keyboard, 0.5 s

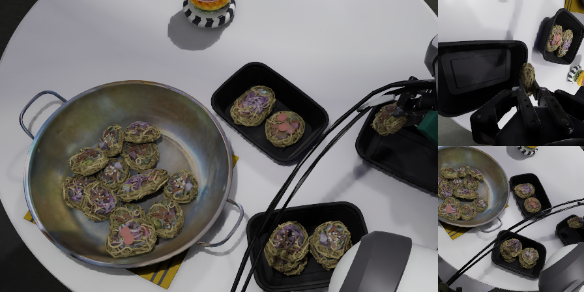R 308 996 584, -42 85 32, -75 -52 39, 20. Camera 1105, 0 88 47, 100 0 0

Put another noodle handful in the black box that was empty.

> a2 f35 w2 i1 x20
